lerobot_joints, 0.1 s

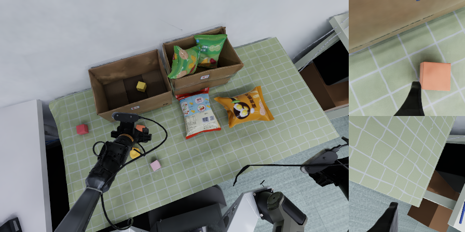R joints -59 38 -35 15 49 -106, 139 -455 254, 49 -50 -71, 45 -56 70, 99. L joints -25 106 -64 7 24 -12, 392 117 105, 43 -16 -89, -35 -94 1, 65. Camera 236 3 763, 25 -7 -97, -26 -97 0
{"right_j1.pos": -58.9, "right_j2.pos": 38.0, "right_j3.pos": -34.7, "right_j4.pos": 14.9, "right_j5.pos": 48.8, "right_j6.pos": -106.2, "right_grip.pos": 99, "left_j1.pos": -25.4, "left_j2.pos": 105.5, "left_j3.pos": -63.7, "left_j4.pos": 6.6, "left_j5.pos": 24.2, "left_j6.pos": -11.6, "left_grip.pos": 65}

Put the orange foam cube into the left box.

{"right_j1.pos": -58.9, "right_j2.pos": 38.0, "right_j3.pos": -34.7, "right_j4.pos": 14.9, "right_j5.pos": 48.8, "right_j6.pos": -106.2, "right_grip.pos": 100, "left_j1.pos": -26.2, "left_j2.pos": 106.1, "left_j3.pos": -62.5, "left_j4.pos": 8.6, "left_j5.pos": 23.5, "left_j6.pos": -13.6, "left_grip.pos": 65}
